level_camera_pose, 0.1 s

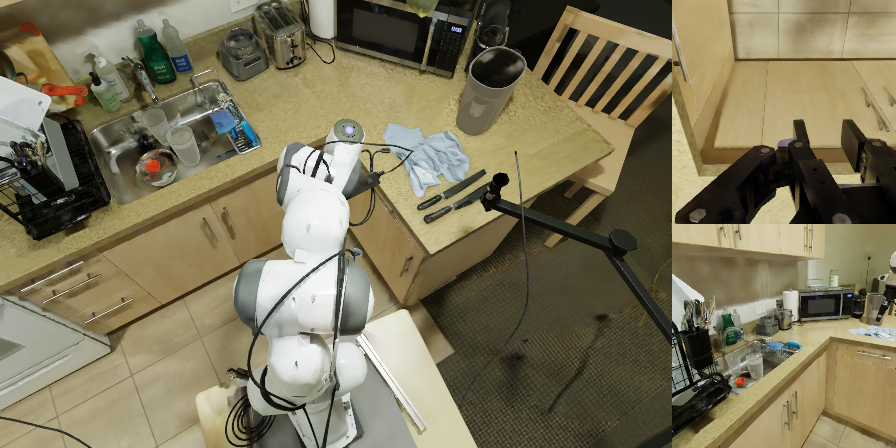R -18 1078 695, -13 96 23, -86 0 -51, 30. Camera 1306, 0 89 46, 100 0 0
R496770424487596523414500449030

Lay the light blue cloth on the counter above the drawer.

done
